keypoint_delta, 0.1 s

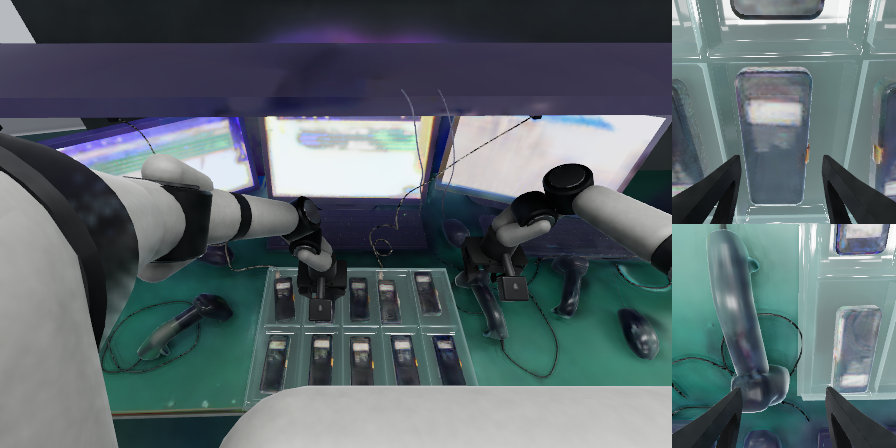R 303 571 402, 0 100 0, -100 0 1, 52. L -26 652 410, -1 100 2, -100 -1 2, 51. Base. Camera 695, 0 72 70, 100 0 0

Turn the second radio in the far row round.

R500500500495500500504500500 L498505501485500500510501498 B500500500
